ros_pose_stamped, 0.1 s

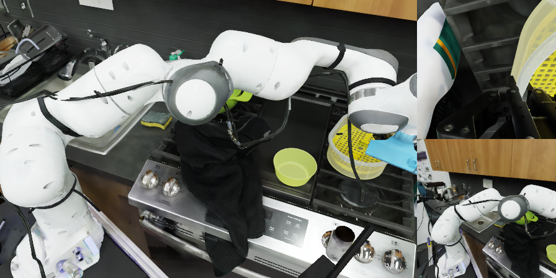R 703 -520 171, 47 2 -88, -6 100 0, 11. Camera -135 -565 816, 56 49 -67, 65 -76 0
pose: {position: {x: 0.7029, y: -0.5203, z: 0.1714}, orientation: {x: -0.029, y: 0.970, z: 0.005, w: 0.243}}
gripper: {position: 0.0106}

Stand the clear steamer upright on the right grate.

pose: {position: {x: 0.7073, y: -0.5241, z: 0.1655}, orientation: {x: -0.025, y: 0.966, z: 0.011, w: 0.257}}
gripper: {position: 0.0004}
